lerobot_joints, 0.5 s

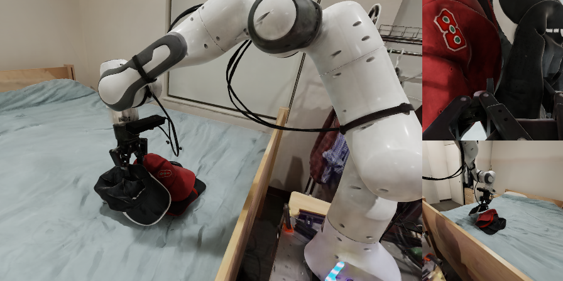R joints -5 37 8 -92 -2 117 5, 635 37 147, -21 4 -98, 2 100 4, 53. Camera 163 505 573, 36 -83 -42, -89 -44 10
{"j1.pos": -4.7, "j2.pos": 37.4, "j3.pos": 8.3, "j4.pos": -92.1, "j5.pos": -2.4, "j6.pos": 117.2, "j7.pos": 5.5, "grip.pos": 61}

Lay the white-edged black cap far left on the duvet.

{"j1.pos": -2.8, "j2.pos": 32.4, "j3.pos": 8.7, "j4.pos": -93.7, "j5.pos": -2.3, "j6.pos": 114.3, "j7.pos": 8.9, "grip.pos": 16}
